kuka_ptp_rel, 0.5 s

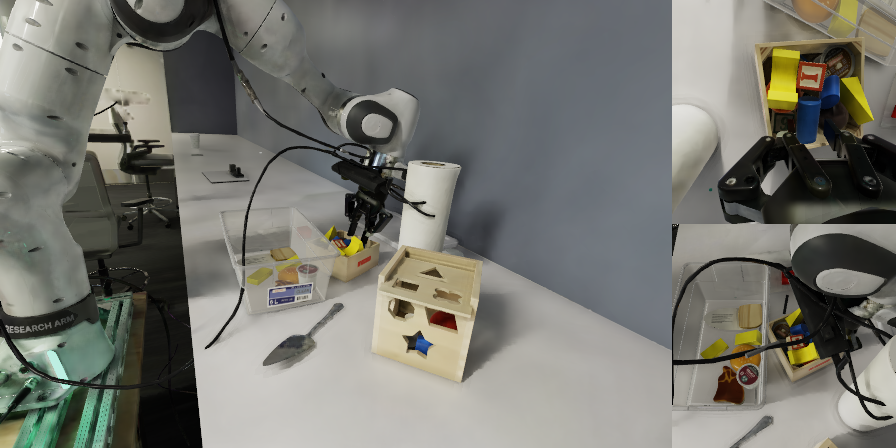R joints -3 23 4 -100 6 113 -20, 604 33 75, -18 14 -97, -30 94 19, 40. Camera 205 -629 374, 43 84 -33, 90 -44 5

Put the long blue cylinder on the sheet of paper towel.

PTP_REL {A1 0.00, A2 0.37, A3 0.16, A4 -0.79, A5 -0.01, A6 1.17, A7 0.03}
GRIP(41.0)
